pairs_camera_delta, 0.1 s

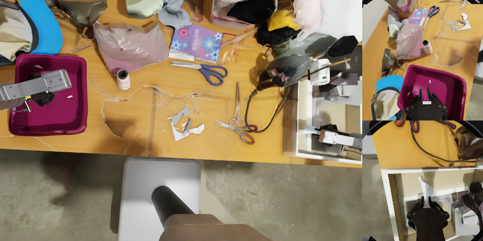R 570 50 932, -31 -15 94, 20 -97 -9, 15. L -384 -99 664, 9 -26 96, 26 94 23, 17. Camera 862, 22 -12 -97

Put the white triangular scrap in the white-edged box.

R: position x=-5 y=+5 z=+29 rotation rx=-2.6 ry=-1.4 rz=-0.4 grip=-15 | L: position x=+0 y=+0 z=+0 rotation rx=-0.1 ry=+0.0 rz=+0.0 grip=+1
